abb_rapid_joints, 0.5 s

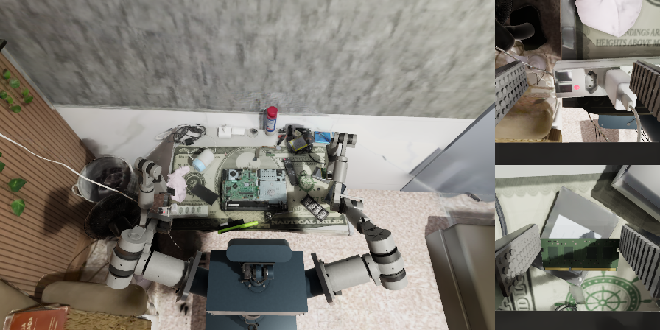R joints -49 93 121 -79 -11 116 77, 556 -391 51, 0 -13 -99, -100 1 0, 66. L joints 44 92 -100 -108 -21 150 -29, 369 442 111, -1 0 -100, 4 -100 0, 81. Camera -162 29 1341, 51 0 -86, 2 -100 1
T_ROB_R: MoveAbsJ [-49.4,92.9,121.0,-79.5,-11.3,116.2,76.6], vmax, fine, tool0;
T_ROB_R: g_MoveTo 66.4;
T_ROB_L: MoveAbsJ [43.8,92.1,-99.6,-108.4,-21.1,150.0,-28.8], vmax, fine, tool0;
T_ROB_L: g_MoveTo 80.6;

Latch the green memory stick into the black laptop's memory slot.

T_ROB_R: MoveAbsJ [-47.8,95.2,113.3,-78.8,-9.5,113.9,74.4], vmax, fine, tool0;
T_ROB_R: g_MoveTo 64.2;
